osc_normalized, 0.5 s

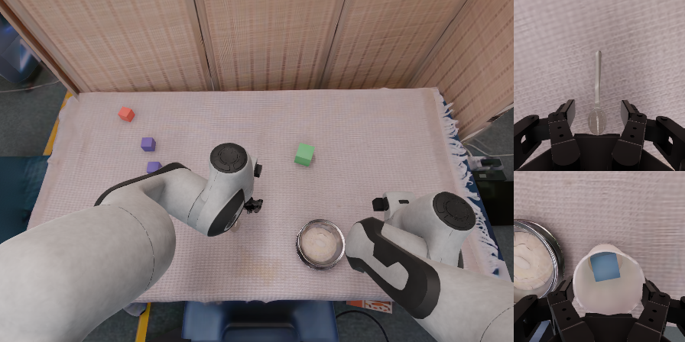R 372 -382 84, -1 1 -100, 3 -100 -1, 70. L 470 -11 65, 0 0 -100, -26 -97 0, 54. Camera 245 -70 858, 39 1 -92, 3 -100 0

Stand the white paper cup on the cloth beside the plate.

[0.002, -0.001, 0.002, 0.000, 0.000, 0.000, -0.65, 0.003, 0.002, -0.001, 0.000, 0.000, 0.000, -0.27]
